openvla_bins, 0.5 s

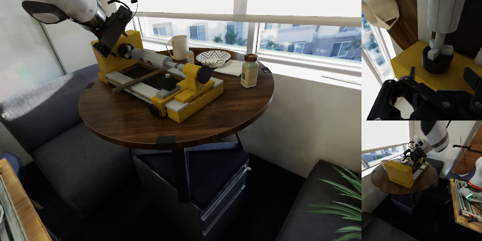R -242 -298 802, 20 14 97, -50 87 -2, 89. Camera 370, -11 -79 -60

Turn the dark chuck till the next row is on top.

130 131 141 133 131 124 255
